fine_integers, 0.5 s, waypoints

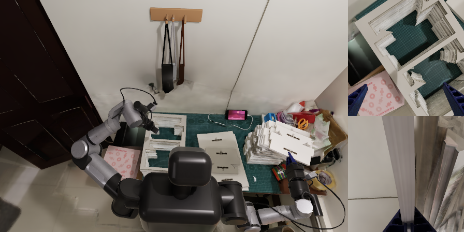R 279 -608 315, 99 -10 -1, -1 1 -100, 6. L 412 173 343, 35 -24 -91, -57 -82 0, 103. Camera -186 34 1368, 55 0 -84, 3 -100 2
27923,-60840,31482,-11555,12967,-12721,599,41223,17287,34337,28129,-8811,6247,10306

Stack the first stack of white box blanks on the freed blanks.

27907,-60897,34375,-11592,12863,-12834,0,41167,17329,34347,28123,-8860,6172,10320
